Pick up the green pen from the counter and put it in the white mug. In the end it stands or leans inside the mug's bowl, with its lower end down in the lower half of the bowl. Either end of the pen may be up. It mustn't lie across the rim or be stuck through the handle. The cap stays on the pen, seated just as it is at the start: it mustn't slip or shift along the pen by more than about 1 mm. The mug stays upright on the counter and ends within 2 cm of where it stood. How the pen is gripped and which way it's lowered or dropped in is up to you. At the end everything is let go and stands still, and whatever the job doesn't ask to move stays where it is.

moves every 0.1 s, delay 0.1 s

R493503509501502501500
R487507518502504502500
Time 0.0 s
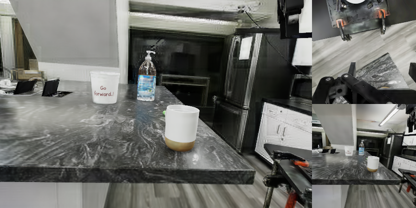C512 R573480363522598498455508411084e674402343

R473515537504509504500
R462522555505514506500
R455527566506517506500
R452530570507518506500
R450531570507518506500
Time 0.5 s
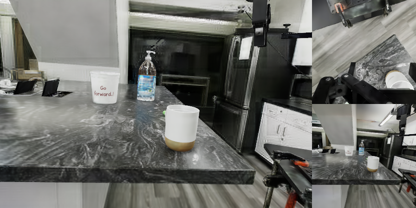C512 R559489381512599501441508420084e663399345

R449530569507518506500
R448531568507518506500
R448532568507518506500
R448535568507518506500
R449537568507518506500
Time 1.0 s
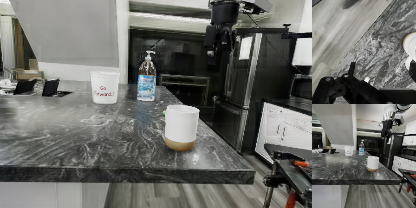C512 R543499402503600507426507433084e646396352

R450540568507519506500
R450542567507519506500
R451546566507519506500
R451549565507518506500
R453553563507518507500
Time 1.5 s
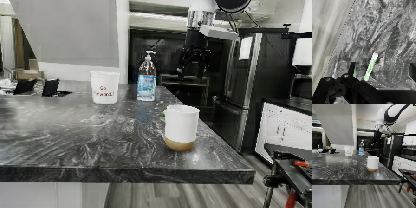C512 R527515424496599515413504451084e626400364

R454556561508518507500
R462550551507515506500
R469543541505513504500
R479526527504508502500
R486512517503505501500
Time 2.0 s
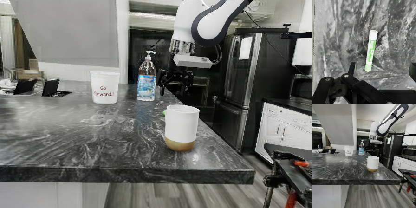C512 R515533440492597522406500467084e609408374

R492502511502503501500
R496497507
R498497505
R499498505
R499499504
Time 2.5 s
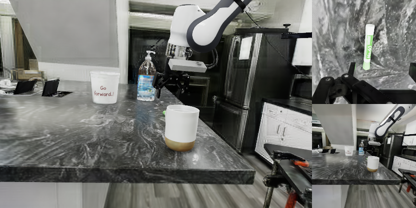C512 R513533442491597523405499469084e606410376

R500500502
hold
hold
hold
hold
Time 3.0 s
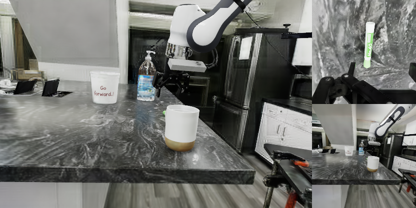C512 R513533443492597524405499469084e606410376

hold
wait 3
R505506495500501500460
R511512490500502499460
R516524486500502500460
R520534482500502500470
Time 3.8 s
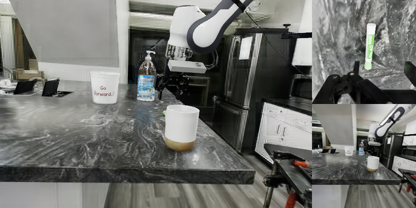C512 R515537441493597525404501471058e605412376

R518542484500502501479
R515546487500502501488
R509540491
R506533495
R503520497
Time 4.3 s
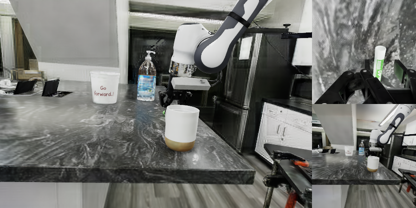C512 R518551438494597525404501473041e601414377

R502509498
R502502498
R501498498
R501498498
R502498498
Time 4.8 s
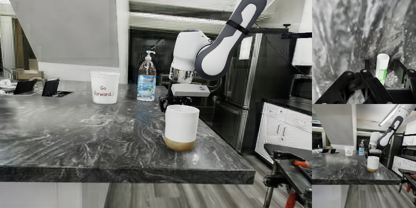C512 R518554438493597525404500473041e599416378

R503498498
R503499498
R503499498
R503499498
R503498498
R502498499
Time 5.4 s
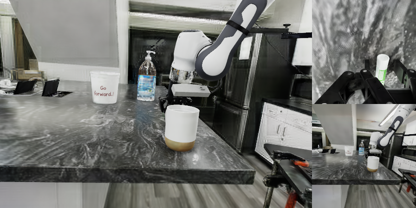C512 R519554438493597525404500473041e599416378

R501498499
hold
hold
hold
hold
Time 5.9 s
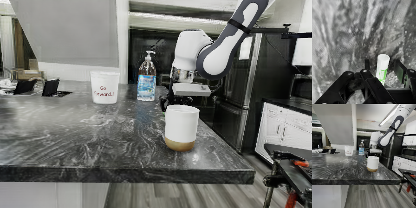C512 R519553437493597525404500473041e600415378

hold
R500500500500500499460
R500500500500500499460
R500500500500500499461
R500500501500500499470
R500500501500500499479
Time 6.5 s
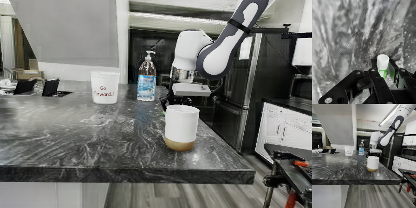C512 R519553437493597525404500473018e600415378

R500500501500500499482
R500500501500500499482
R500500501500500499482
hold
hold
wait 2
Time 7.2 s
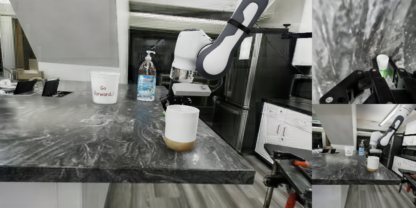C512 R519553437494597525404501473018e600415377

R499489500
R499478499499500500490
R499453493491501500490
R499432487483502499490
R499418475474503498490
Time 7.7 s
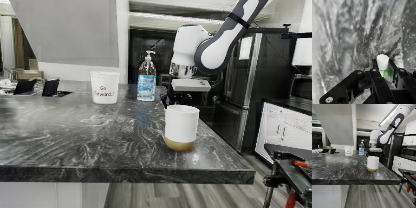C512 R519545437497598520403502475018e604412376

R500412469470503499490
R499417458467503499490
R498425451465503499490
R495437442464504499490
R493444438464504499490
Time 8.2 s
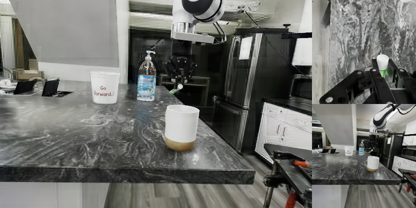C512 R522512419504597477401500484018e615405373

R491454433463505500490
R491459429463505500490
R491468425463506500490
R491474423463507499490
R491483421463508498490
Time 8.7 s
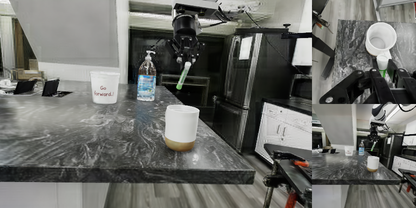C512 R522497393506580440401498489018e615405374

R491491420463509497490
R492500433469508497490
R493504447475508498490
R493504470484507499490
R493502486490506500490
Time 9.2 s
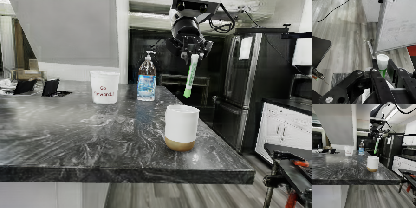C512 R522496368506554416400501493018e613406375

R493500497495506501490
R493498501497506502490
R493499502497505502490
R493499502497505502490
R494500502498504501490
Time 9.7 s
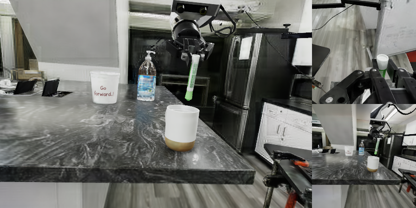C512 R521495366504550414400501496018e613407375

R495502501499503501490
R496503500
R496503500
R497503500
R498502500
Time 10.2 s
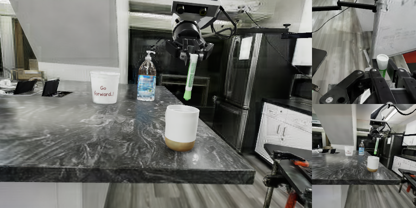C512 R520495367501549413400500498018e613407376

hold
hold
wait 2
R500511502
R499522503
R498538505
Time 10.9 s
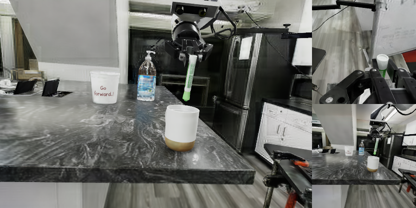C512 R520498367500550413400500500018e612408377

R499549506
R499557506
R500560506
R501551506
R502542506501497501490
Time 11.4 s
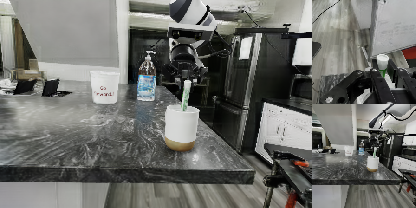C512 R519516369499548413400501501018e607412381

R502525505502497501490
R502512505502497501490
R501503505502497501490
R501500505502497501490
R501500505502497501490
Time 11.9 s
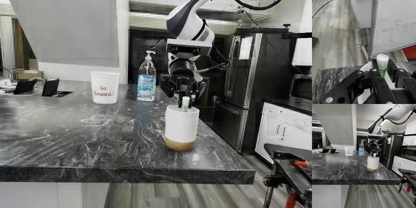C512 R519522369499548412400501501018e604416384

R502500505502497501490
R502500504502497501490
R502500502502497500490
R502500500
R502499499
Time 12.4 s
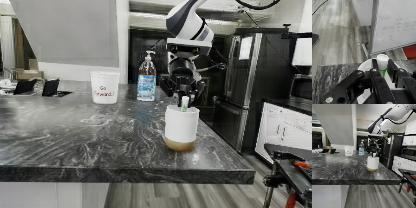C512 R519522370501550414400500499018e603416384

R502499499
R502499500
R502499500
hold
hold
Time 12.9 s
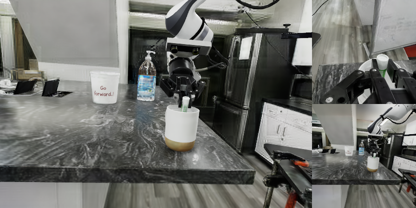C512 R519522370502550414400500498018e603416383

hold
hold
hold
R500500500500500500533
R500500500500500500533
R500500500500500500532
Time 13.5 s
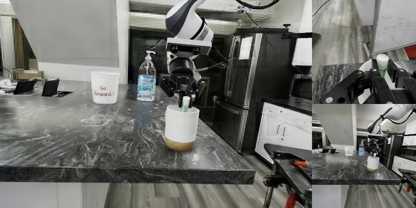C512 R519522370502550413400500498030e603416383

R500500500500500500524
R500500500500500500516
R500500500500500500507
hold
hold
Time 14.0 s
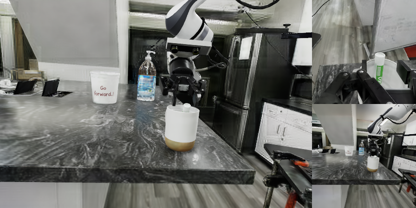C512 R519522370502550413400500498050e603416384

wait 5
R500493506
R500486513
R499473523
R500463531
R500455534
R500451534
R500456528
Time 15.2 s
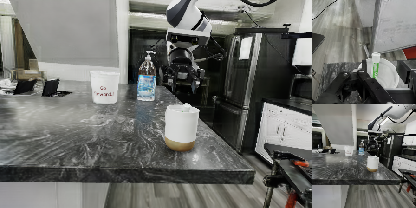C512 R519510380502549413400499497050e605415385

R500462521
R500476512
R500488505
R501496501
hold
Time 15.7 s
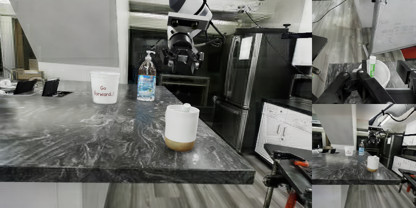C512 R519501385502550413400498497050e607414385

hold
hold
hold
hold
hold
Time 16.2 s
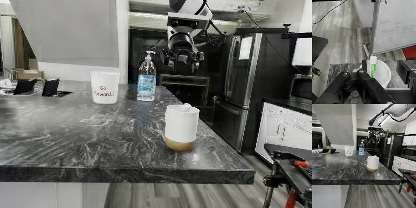C512 R519501385502550413400500498050e607414385

hold
hold
hold
hold
hold
hold
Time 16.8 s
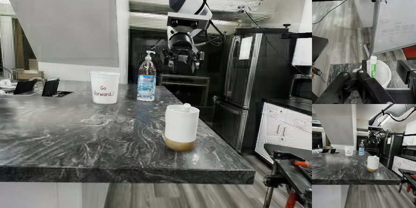C512 R519501385502550413400500498050e607414385

hold
hold
hold
hold
hold
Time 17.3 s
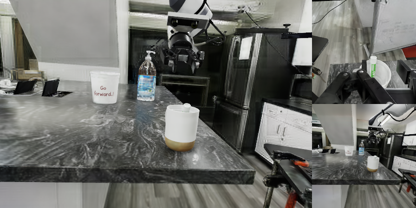C512 R519501385502550414400500498050e607414385

hold
hold
hold
hold
hold
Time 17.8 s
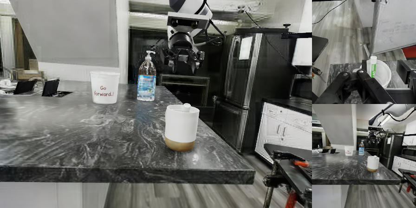C512 R519501385502550414400500498050e607414385

done
